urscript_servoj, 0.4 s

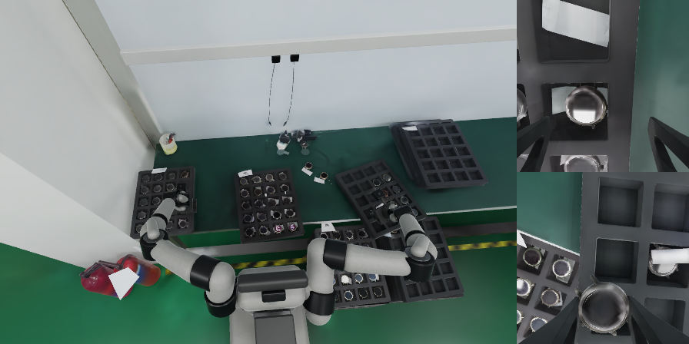R joints -30 104 -51 -97 57 20 -35, 304 -541 102, 30 12 -94, 37 -93 -1, 39. L joints -64 53 -82 -69 99 43 8, 441 367 45, 20 2 -98, 1 -100 -2, 80. Camera -90 33 1316, 49 -3 -87, -9 -100 -1
servoj([-0.5240, 1.8125, -0.8843, -1.6987, 1.0027, 0.3497, -0.6194]) # right
rq_move(145) # right
servoj([-1.1129, 0.9296, -1.4275, -1.1960, 1.7295, 0.7516, 0.1478]) # left
rq_move(28) # left

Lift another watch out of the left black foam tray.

servoj([-0.4507, 1.7322, -0.7988, -1.4816, 0.9523, 0.3712, -0.7181]) # right
rq_move(175) # right
servoj([-1.1161, 0.9331, -1.4292, -1.2006, 1.7279, 0.7380, 0.1390]) # left
rq_move(27) # left
